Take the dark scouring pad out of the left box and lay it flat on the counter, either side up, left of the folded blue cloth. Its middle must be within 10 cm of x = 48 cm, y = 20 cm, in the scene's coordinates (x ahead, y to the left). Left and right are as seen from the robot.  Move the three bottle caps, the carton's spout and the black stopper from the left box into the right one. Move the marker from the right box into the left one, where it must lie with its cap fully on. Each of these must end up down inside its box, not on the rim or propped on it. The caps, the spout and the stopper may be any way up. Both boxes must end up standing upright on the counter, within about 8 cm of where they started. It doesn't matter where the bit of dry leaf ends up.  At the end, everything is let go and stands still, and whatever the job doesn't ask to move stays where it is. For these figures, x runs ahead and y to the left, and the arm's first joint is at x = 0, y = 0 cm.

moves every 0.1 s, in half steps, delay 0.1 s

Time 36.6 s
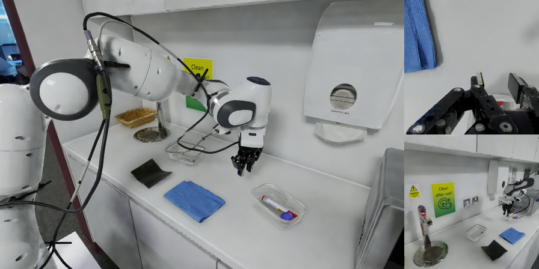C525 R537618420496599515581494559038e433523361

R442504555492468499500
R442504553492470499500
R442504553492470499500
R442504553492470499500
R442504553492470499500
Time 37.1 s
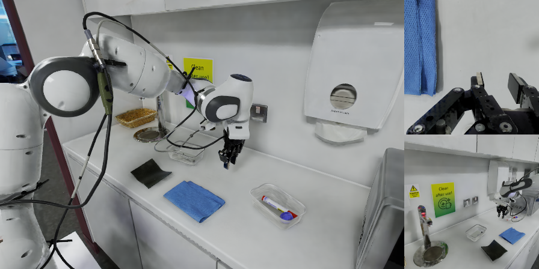C525 R526619432494599514569494572038e430522363

R444504553490470499500
R444504553490470499500
R446504553490468499500
R448504555492468499500
R450502556492468499500
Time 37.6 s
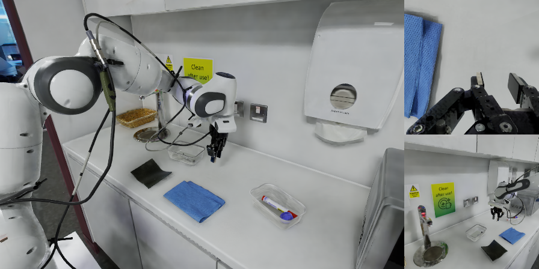C525 R512619447491599511553495585038e427522366

R454502558490470499500
R455502560490470499500
R459506563490470497500
R463510566490470497500
R464514568490470497500
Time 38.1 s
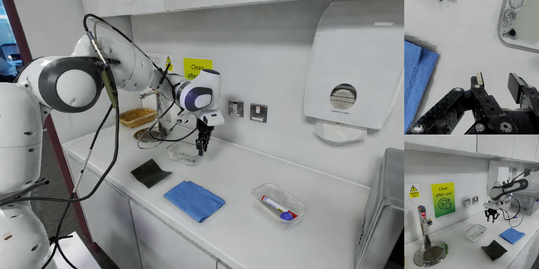C525 R498619459489599509535496593038e425522369

R464514570490470499500
R466514570490470499500
R466514572492470497500
R466514572492468497500
R466514572490468497500
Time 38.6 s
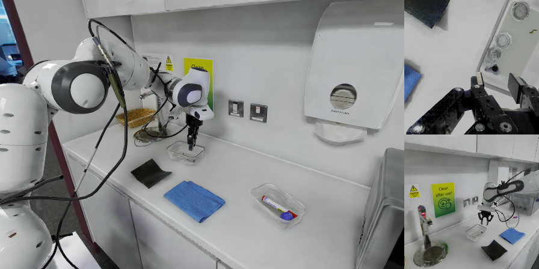C525 R487619472487599506517496598038e424525375

R485514552490478497500
R489514549492480497500
R492514545492482497500
R492514543492482497500
R499512534493486495500
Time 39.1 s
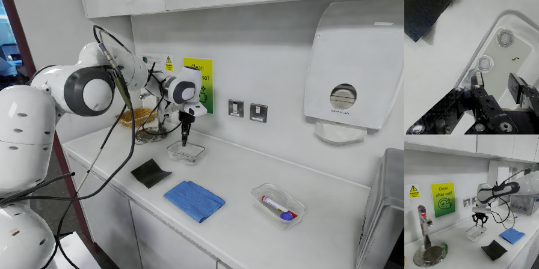C525 R478620482485599503503497600038e424529380

R502512531493488495500
R504512527493490495500
R505512525493490495500
R505512523493490495500
R505512521493492495500
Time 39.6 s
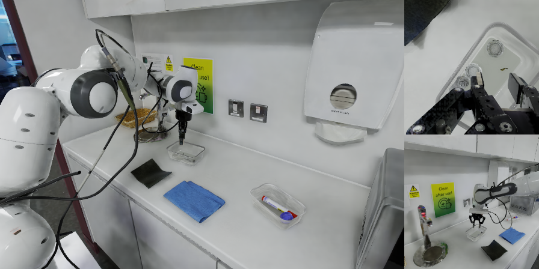C525 R475620486485599503496497600038e424531383

R507512519493492495500
R507512519493492495500
R507512519493494495500
R510512516493496495500
R515512510493496495500
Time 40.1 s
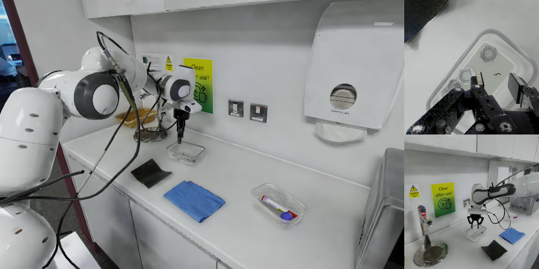C525 R472620490485599502491497600038e424533385

R517512506493498495500
R520512503493498495500
R520510503493498495500
R518510502493498495500
R515510506495500495500
